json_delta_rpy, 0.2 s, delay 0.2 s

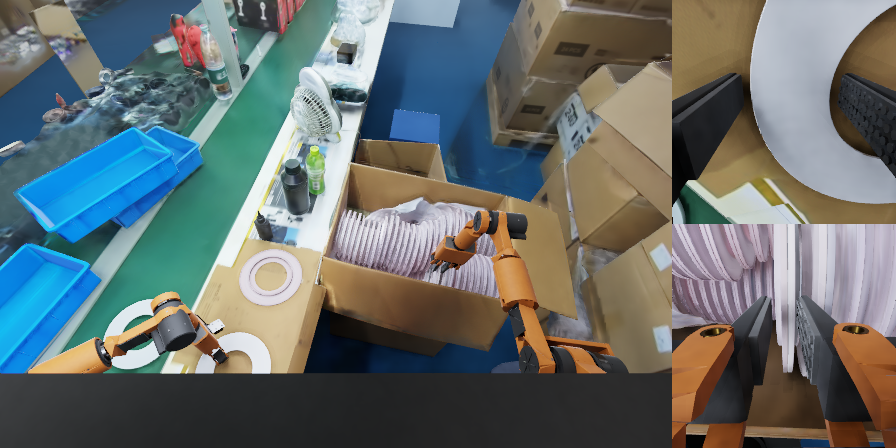R 540 -329 30, 17 0 -99, -23 -97 -4, 17. L 296 322 14, 0 0 -100, -69 -72 0, 60. Base. Camera 59 0 924, 59 0 -81, 0 -100 0

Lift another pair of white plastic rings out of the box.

{"right": {"position": {"x": 0.8, "y": 0.5, "z": -1.6}, "grip": 0.27}, "left": {"grip": 0.85}}
